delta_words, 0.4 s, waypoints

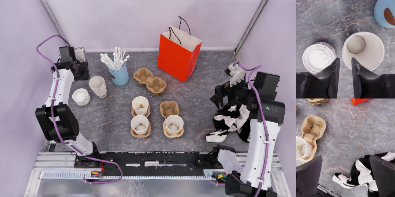R 282 650 387, -40 56 72, 87 -1 49, 85. L -353 774 575, 1 80 60, 100 -4 5, 20. Camera 953, -3 87 49, 100 3 0

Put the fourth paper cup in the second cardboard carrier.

R right 0 open 1 L left 3 down 14 away 6 tipnear 1 cw 1 tipright 1 open 1
